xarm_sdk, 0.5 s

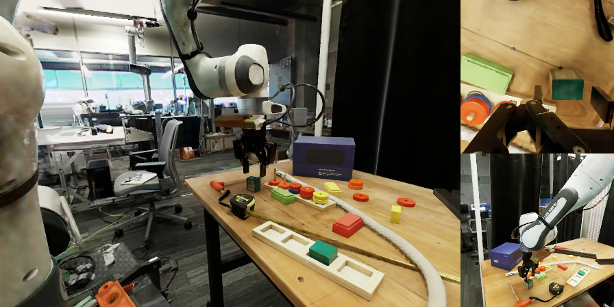R 538 140 59, 0 0 -100, -13 99 0, 53. Camera 61 -307 261, 64 74 -21, 75 -66 -3
arm.set_servo_cartesian([537.7, 140.0, 59.1, 179.9, 0.1, -172.4])
arm.set_gripper_position(547)

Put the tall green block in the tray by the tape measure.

arm.set_servo_cartesian([538.6, 143.2, 36.9, 179.9, -0.3, -172.4])
arm.set_gripper_position(546)
